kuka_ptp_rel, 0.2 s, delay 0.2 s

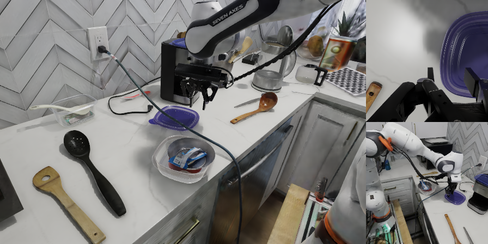R joints 1 2 -15 -121 -1 125 58, 533 -145 81, -1 -3 -100, 96 29 -2, 45. Camera 152 509 476, 47 -70 -53, -80 -59 6

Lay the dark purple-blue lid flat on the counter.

PTP_REL {A1 0.01, A2 0.10, A3 0.02, A4 0.10, A5 0.01, A6 -0.08, A7 0.08}
GRIP(44.6)
